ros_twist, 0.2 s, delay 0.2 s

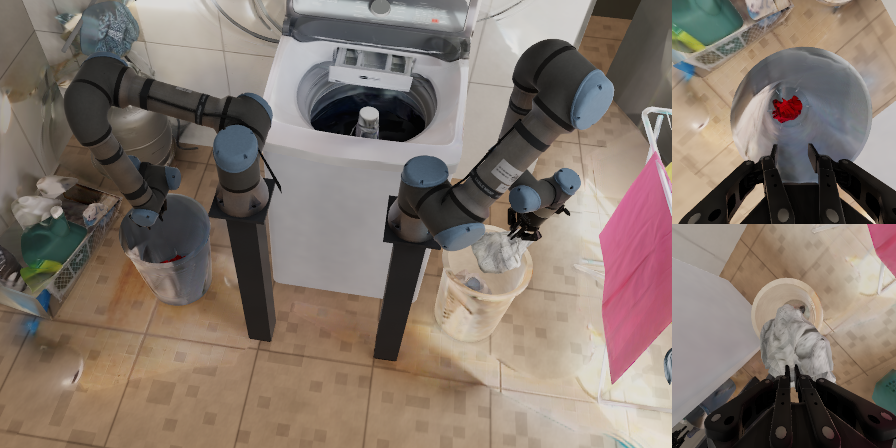R 126 -571 693, 6 23 -97, -68 -71 -21, 10. L 142 649 452, 2 -6 -100, 77 -63 5, 50. Camera -1080 -152 2264, 59 7 -80, 15 -99 3

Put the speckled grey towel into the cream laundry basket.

right_twist: {linear: {x: 0.081, y: -0.028, z: -0.223}, angular: {x: 0.02, y: 0.04, z: 0.07}}
right_gripper: {position: 0.000}
left_twist: {linear: {x: 0.000, y: 0.000, z: 0.000}, angular: {x: 0.00, y: 0.00, z: 0.00}}
left_gripper: {position: 0.050}
